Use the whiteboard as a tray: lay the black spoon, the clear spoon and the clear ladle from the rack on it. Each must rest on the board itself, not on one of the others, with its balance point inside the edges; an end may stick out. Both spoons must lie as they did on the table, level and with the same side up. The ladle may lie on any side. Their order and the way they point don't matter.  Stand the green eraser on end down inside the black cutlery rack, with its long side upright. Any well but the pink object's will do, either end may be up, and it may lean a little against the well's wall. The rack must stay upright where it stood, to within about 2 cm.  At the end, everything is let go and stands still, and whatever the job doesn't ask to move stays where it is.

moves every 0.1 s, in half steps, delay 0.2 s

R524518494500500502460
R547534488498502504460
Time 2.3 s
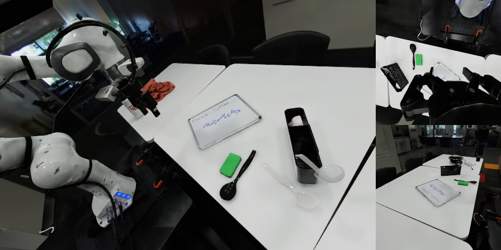C539 R427576365502599490422508562088e332476305

R563544484498502504463
R581552481496502504472
R593556480494502505482
R597556479494500505491
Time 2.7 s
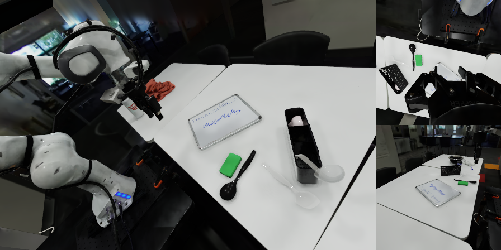C539 R430581364501600491423507563062e336474307

R600558477494500505500
R602558477494500505500
R602558477494500505500
R602558477494500505500
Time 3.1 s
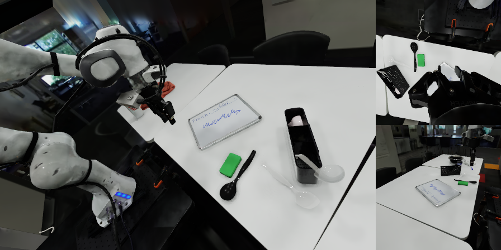C539 R441589361498599490424505565048e348472315

R601560479495500507500
R599560481495502507500
R599560485497502506500
R601562485499502506500
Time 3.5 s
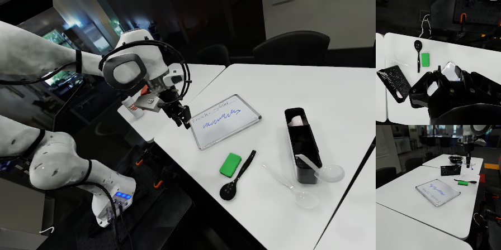C539 R453597358496599487425505565048e361471324

R599562485499502506500
R599562483499502506500
R601562483499502506500
R601562485499502506500
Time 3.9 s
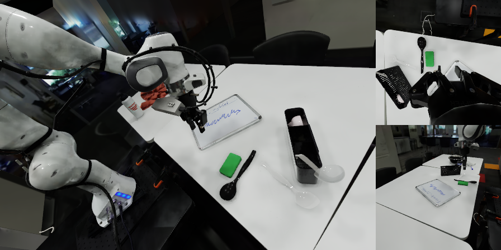C539 R465605355492599485426504567048e375475333

R601562485499502506500
R601564483497502506500
R599564483497500506500
R597564483497500506500
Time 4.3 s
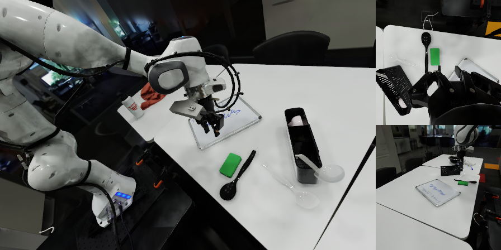C539 R478615352489598484427503568048e390482340

R595562484499502508500
R593560486499502508500
R587564486499502510500
R583570487499502510500
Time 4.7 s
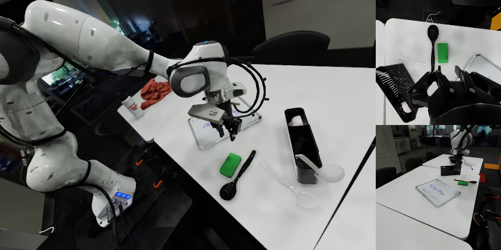C539 R489623349488598482428503569048e400490345

R577574489499502510500
R558558495501500508500
R540558496503500506500
R526552498
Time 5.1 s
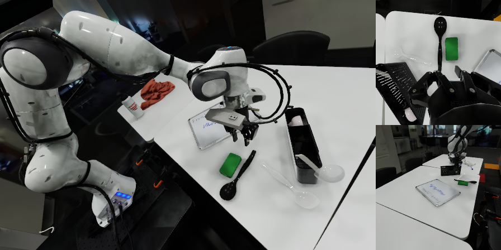C539 R500632346485597481429503570048e410500347

R518548498
R516544499
R516540499
R516534501
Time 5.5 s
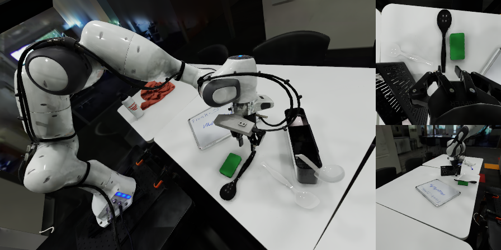C539 R502640344483596480429502570048e416507348

R516530503504500500500
R516522505
R514522505
R512522505
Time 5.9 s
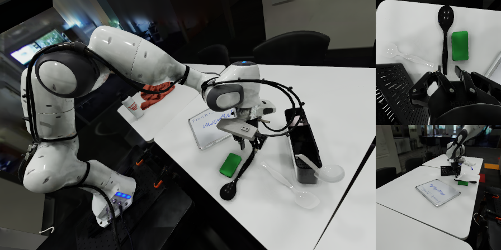C539 R503644343482596480429501570048e418510348

R508524503
R508520503
R508514505
R508508505
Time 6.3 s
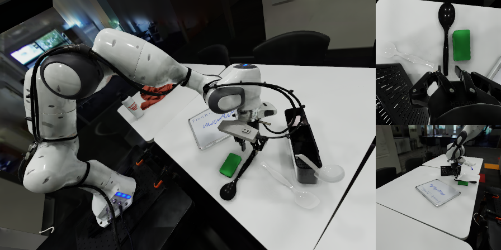C539 R503647343482596479429501570048e419512348

R511506507
R508504505
R506504503
R504502502
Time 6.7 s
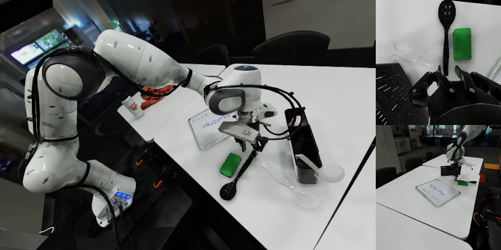C539 R504648343482597481429501570048e419513348

R502502500
hold
hold
hold
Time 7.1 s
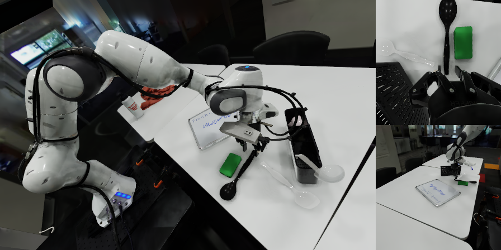C539 R504648343482597482429500570048e420513347

hold
R498504498
R498510498
R498512496
R498516496
R498518496
R498516496
R498516496
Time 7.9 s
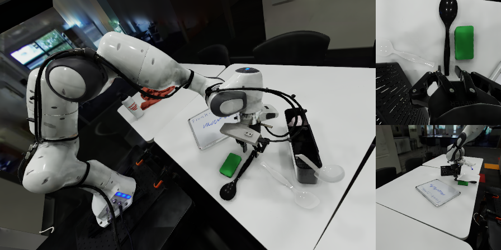C539 R504650343482597481429500570048e420514348

R498516496
R500514496
R500512496
R498512498
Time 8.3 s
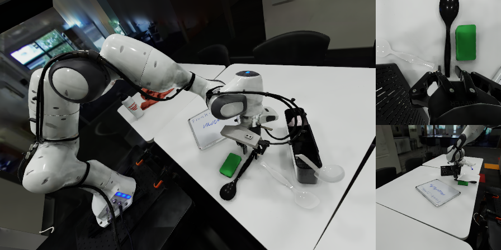C539 R504652343482597481429500570048e421515348

R498512498
R498512498
R498514498
R498514496
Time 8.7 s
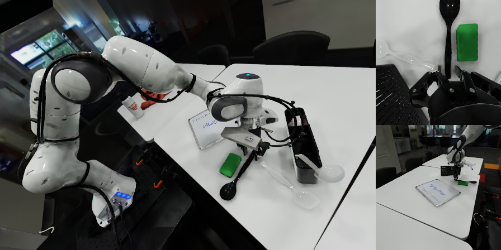C539 R503654342482597481429500570048e421516348

R498514496
R498514496
R498514498
R498518496
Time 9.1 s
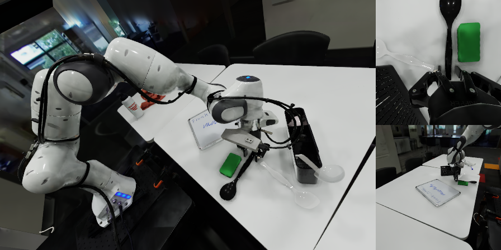C539 R503656342482597481429500570048e422517348

R496522496
R500500500
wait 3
R500500500500500500460
R500500500500500500460
R498498500500500500460
R496500498500500500464
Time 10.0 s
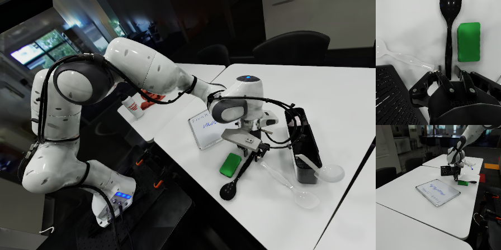C539 R504655342482597482429500570036e422517347

R494500497500500500474
R494502497500500502483
R494502497500500502483
R494502497500500502483
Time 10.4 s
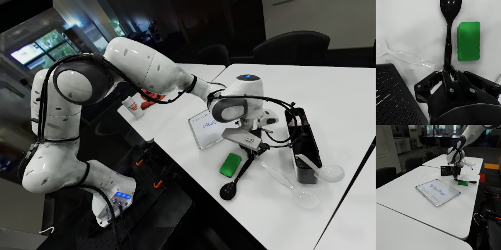C539 R504655342483597482429500570017e422517347

R494502497
R494502497
R494502497
R494502497
R496482500
R500462504
R507426509
R512394517
R508384517
R503386516
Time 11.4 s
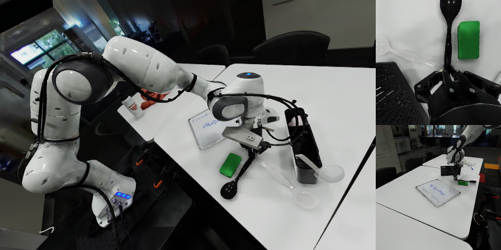C539 R506652343483597482429500570017e421516347

R493420509
R486452503494500505490
R482474500494498505490
R480486496494498505490
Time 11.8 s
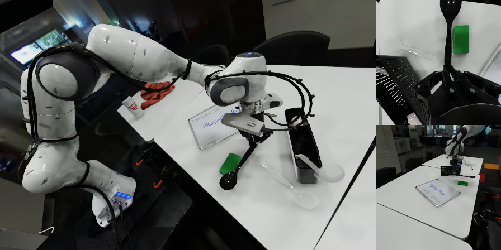C539 R509639346484597484429500571017e419511346

R482486496494498505490
R482486496494498505490
R484486495494498503490
R488486495
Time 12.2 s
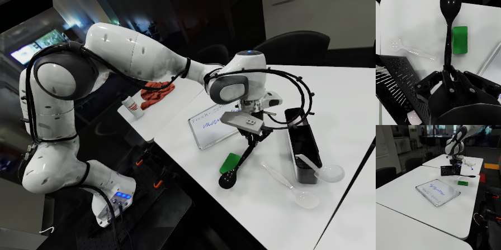C539 R508638346483597484429499570017e418510346

R492488495
R493492493
R495496494
R498500496
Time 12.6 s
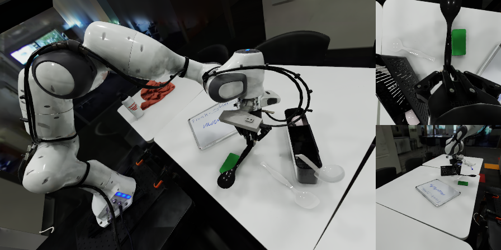C539 R507637346482597482428500569017e417509347

hold
hold
R502502502
R504502502
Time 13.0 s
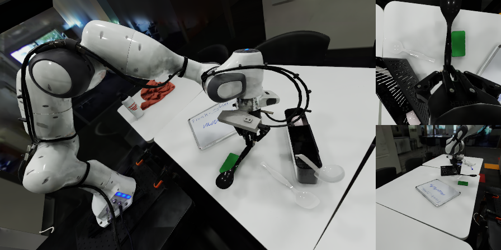C539 R506636345482597482428500570017e417508347

R504502502
R504502500
R504502500
R504502500
R504502500
R504502500
R504502500
R504502500
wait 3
R503484516500510500490
R507468530500518500490
R496464543500532502490
R481462552500544504490
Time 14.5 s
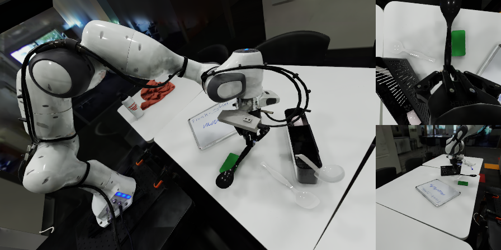C539 R507636346483597482430501571017e417508347

R465472553502554504490
R456482550504558504490
R448490545504560504490
R441494541505560506490
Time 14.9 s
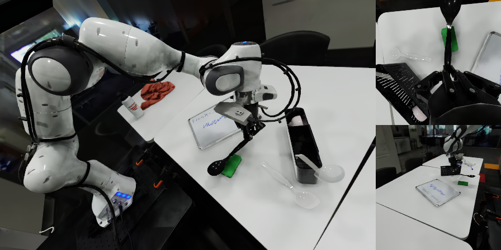C539 R506633352481597484445503584017e416507348

R437494540505560506490
R437492542505560506490
R438490544504560504490
R438490544504560504490
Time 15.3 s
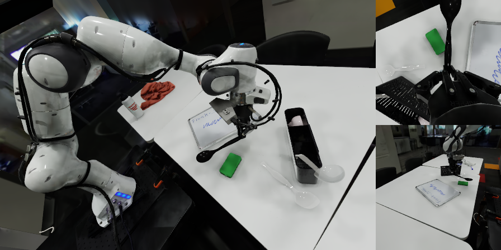C539 R500633357477597491472503596017e414505350

R440490544506560501490
R442492543506560501490
R442492543506560499490
R442492543504560500490
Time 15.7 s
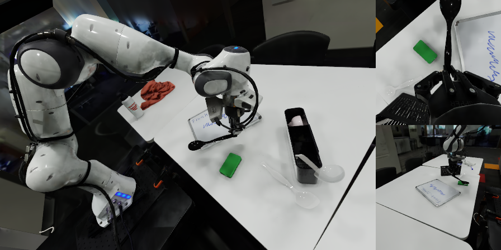C539 R493633362475597498500502600017e411502351

R442492543504560500490
R442490543504560500490
R444490543506560499490
R444490543506560499490
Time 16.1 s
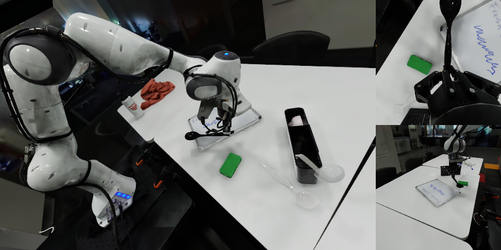C539 R486634368476597505529502596017e407498351

R444490543506562499490
R443490541504562502490
R443488541504560502490
R445488541504560502490
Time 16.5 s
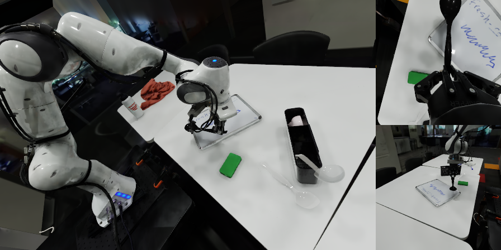C539 R480635373479597512555502583017e403495352

R448488543506560499490
R448488543506560499490
R445492541506560499490
R445494541504560500490
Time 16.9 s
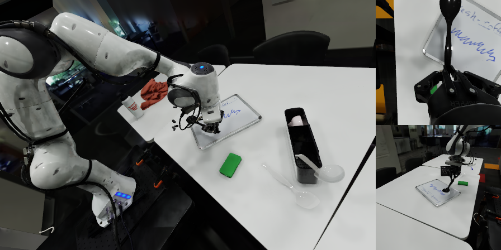C539 R473636378484597517577502564017e398491353

R447506541504560500490
R450514543506558501490
R461532536506544501490
R472542525506528501490
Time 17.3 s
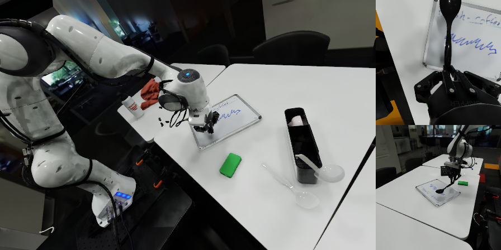C539 R467637383490597521592501540017e394489354

R485546517504518502490
R495548514504512500490
R503544512504508500490
R505540514504504500490
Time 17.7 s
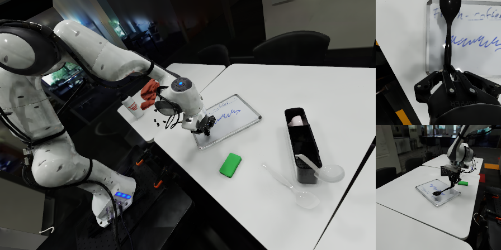C539 R462642385493597523597501526017e394490356

R509532513
R513526515506500501490
R516522519508500501490
R516522519508500499490
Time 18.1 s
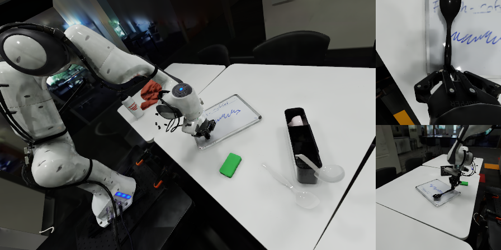C539 R460648384494597522597501524017e396492358

R516524519508500499490
R514522519508500499490
R514518519506500499490
R514514519506500499490
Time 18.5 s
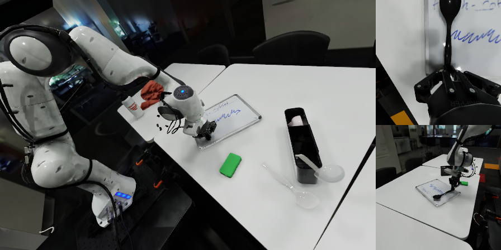C539 R461650384494597522597501524017e397494359

R514512519506500499490
R514510519506500499490
R512510519506500499490
R511508515
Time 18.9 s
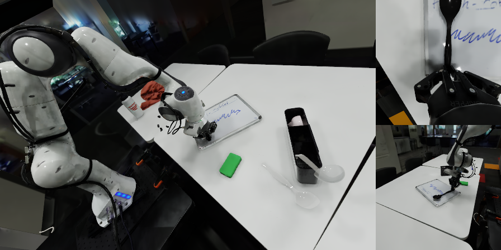C539 R461651385494597522597501524017e398495359

R509508509
R505508506
R500508502
R498506500
